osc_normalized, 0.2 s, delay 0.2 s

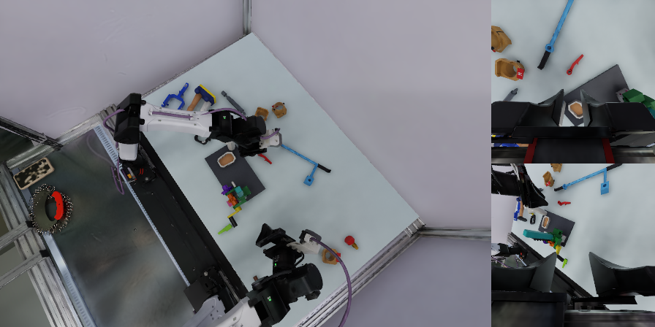R 279 -234 196, 57 60 -57, 38 -80 -46, 71. L 407 47 102, 44 -30 -85, -58 -81 -1, 36. Camera 217 -169 955, 15 21 -97, 81 -59 0

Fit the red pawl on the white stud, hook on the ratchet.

[-0.002, 0.001, 0.002, 0.000, 0.000, 0.000, -0.68, 0.010, -0.004, -0.047, 0.006, 0.006, -0.001, 0.14]
